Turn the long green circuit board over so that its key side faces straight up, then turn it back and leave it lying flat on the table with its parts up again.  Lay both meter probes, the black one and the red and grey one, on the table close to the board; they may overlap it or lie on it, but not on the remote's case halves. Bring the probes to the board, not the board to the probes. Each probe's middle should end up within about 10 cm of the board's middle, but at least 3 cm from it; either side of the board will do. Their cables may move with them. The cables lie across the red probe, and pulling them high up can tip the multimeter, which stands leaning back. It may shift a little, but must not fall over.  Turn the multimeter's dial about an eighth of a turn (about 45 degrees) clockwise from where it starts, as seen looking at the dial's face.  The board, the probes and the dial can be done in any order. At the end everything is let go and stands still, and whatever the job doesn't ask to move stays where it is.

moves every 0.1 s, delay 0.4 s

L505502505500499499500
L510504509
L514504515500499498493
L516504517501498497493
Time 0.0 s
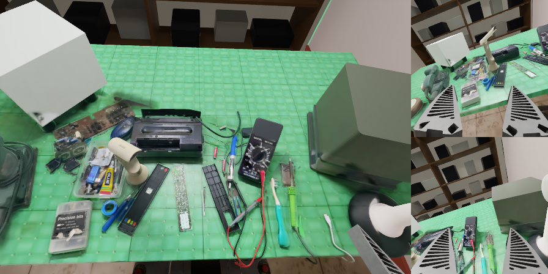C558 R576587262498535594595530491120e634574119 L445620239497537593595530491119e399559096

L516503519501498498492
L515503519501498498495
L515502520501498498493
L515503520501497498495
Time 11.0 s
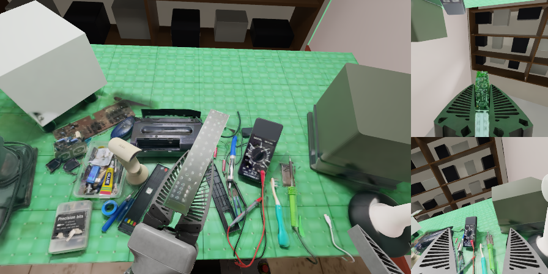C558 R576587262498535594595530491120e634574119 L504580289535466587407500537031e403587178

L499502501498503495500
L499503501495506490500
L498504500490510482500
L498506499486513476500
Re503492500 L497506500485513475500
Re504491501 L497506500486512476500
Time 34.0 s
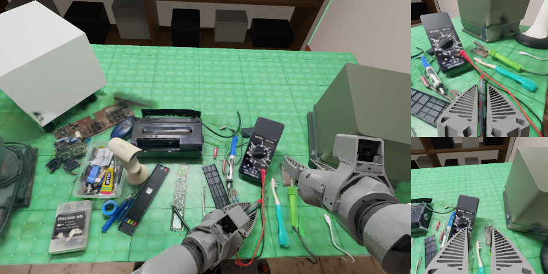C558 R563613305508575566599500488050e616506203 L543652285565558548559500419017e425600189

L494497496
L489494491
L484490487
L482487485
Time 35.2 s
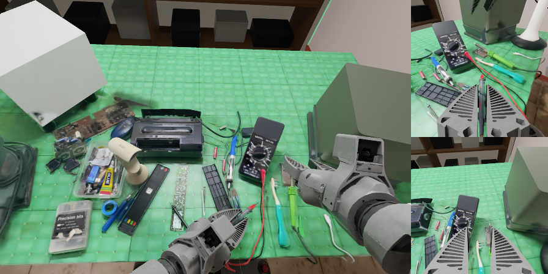C558 R563613305508575566599500488050e616506203 L534645279565558549559501419017e417598183

L489499504499490500500
L485500503499485500500
L480501504499480499500
L482501502499480499500
L484502501499481499500e525522478
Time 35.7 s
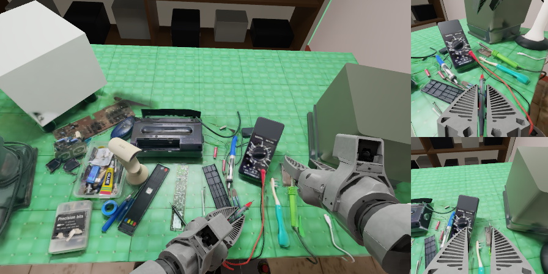C558 R563613305508575566599500488050e616506203 L530645281561558553565501424017e419601180

L483500504500482499500e525518482
L482499505500482499500
L481499505499482499500
L482499506499481499500
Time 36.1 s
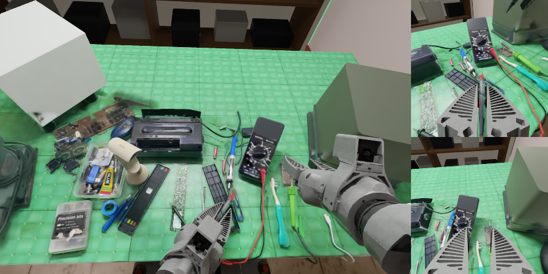C558 R563613305508575566599500488050e616506203 L520645284542559569585501447017e428611171

L481499507500481499500e532510489
L483501505500481499500e531507491
L487506505500485499500
L491510504499489498500
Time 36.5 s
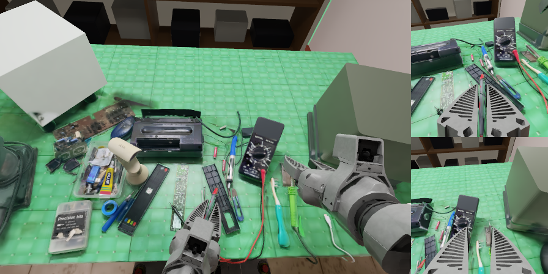C558 R563613305508575566599500488050e616506203 L510644287522558578596501472017e440617165

L494515503500494499500
L499518501
L500516500
L499511500e503501494
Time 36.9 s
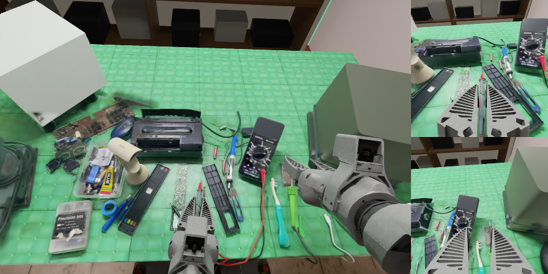C558 R563613305508575566599500488050e616506203 L504646289505559581600501493017e449619161

L500505500500500500514e506501495
L502502499499500499512
L500500500500500500508
hold
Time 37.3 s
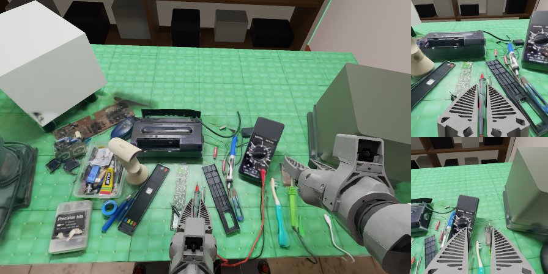C558 R563613305508575566599500488050e616506203 L503652290504558581600501495017e449620160

hold
hold
L501488496
L500477493
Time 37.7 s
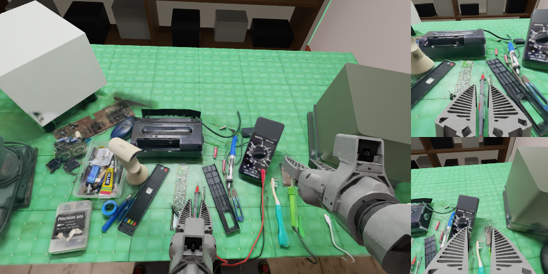C558 R563613305508575566599500488050e616506203 L503652289504559581600500495027e451620158

L495467486501502499505
L490463481502505499505
L484469478503508499512
L482476478504510499510
L480480477505511500514
L480481476505511500510
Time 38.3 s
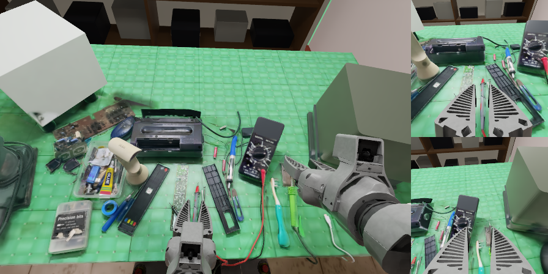C558 R563613305508575566599500488050e616506203 L501640284507557582600500492030e448620155

L480481477504511500513
L481480477504511500510e440470474
L486485482504509500509e447469479
L489491486503506501506
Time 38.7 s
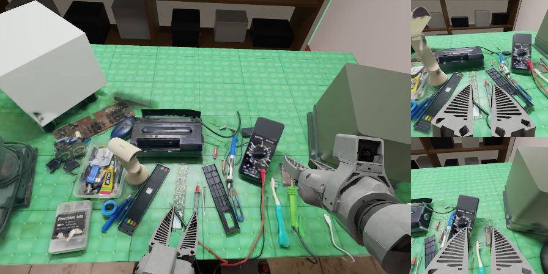C558 R563613305508575566599500488050e616506203 L493630276520551583597499477047e433616147

L496496491501503500500
L501499496e492494499
L502499499e495497502
hold
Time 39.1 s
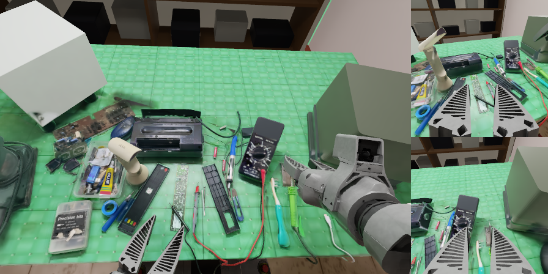C558 R563613305508575566599500488050e616506203 L487624269530547583594500466058e415608138

hold
hold
hold
hold
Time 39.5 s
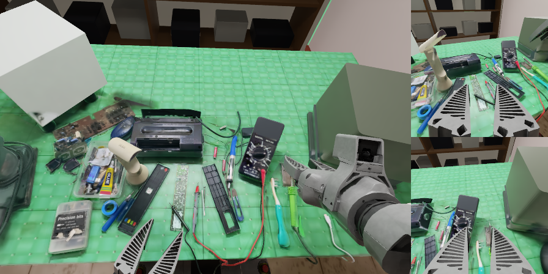C558 R563613305508575566599500488050e616506203 L487623268532546583593500464059e412605136

hold
hold
hold
hold
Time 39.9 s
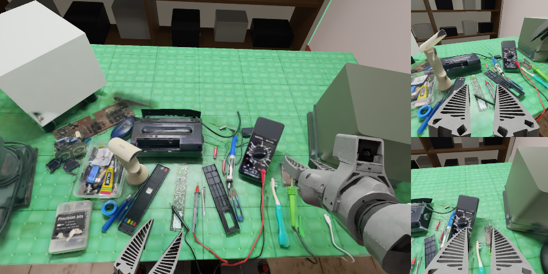C558 R563613305508575566599500488050e616506203 L487623268532546583593500464059e412605136

hold
hold
hold
hold
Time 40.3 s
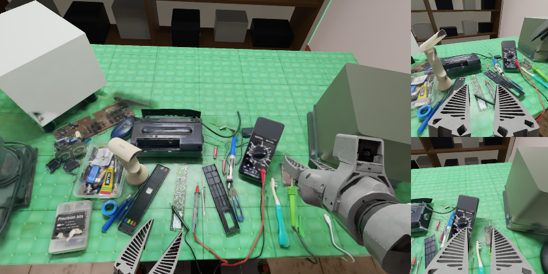C558 R563613305508575566599500488050e616506203 L487623268532546583593500465059e412605136

done
